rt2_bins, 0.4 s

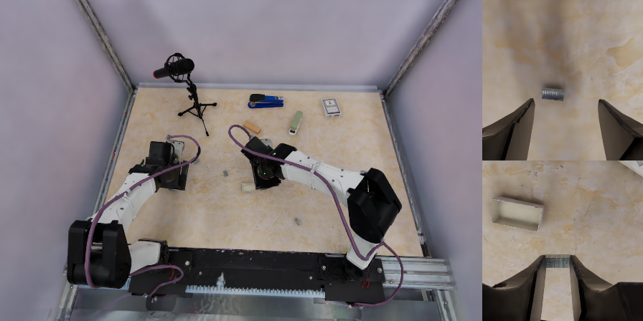R 257 -23 71, 29 10 -95, 22 -98 -3, 24. L 265 294 53, 45 -2 -89, -13 -99 -5, 61. Camera -88 31 913, 46 3 -89, 4 -100 -1

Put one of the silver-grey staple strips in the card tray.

0 133 161 124 128 127 108 200 127 142 110 130 142 125 83
